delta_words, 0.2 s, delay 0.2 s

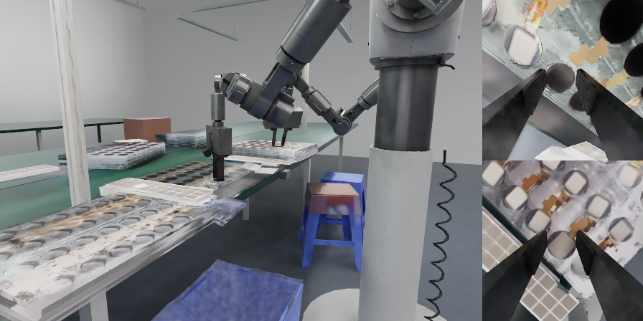R 173 189 1447, -9 92 38, 97 1 23, 39. L -79 249 1024, -1 100 0, -33 0 94, 38. Camera 266, 0 18 98, 100 1 0

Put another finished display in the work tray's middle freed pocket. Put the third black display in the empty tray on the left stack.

R right 0 close 4 L right 3 up 15 near 1 tipaway 0 close 5
